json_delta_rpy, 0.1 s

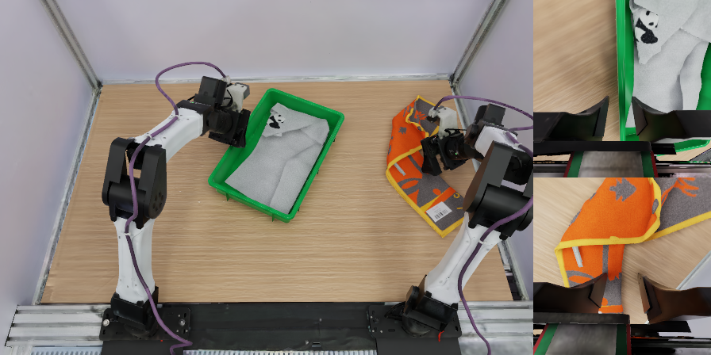R 417 -439 25, 49 29 -82, 49 -87 -2, 65. L 482 110 59, 45 -39 -80, -46 -87 16, 45. Camera -165 10 954, 50 2 -86, -1 -100 -2

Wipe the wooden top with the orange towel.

{"right": {"grip": 0.69}, "left": {"grip": 0.48}}
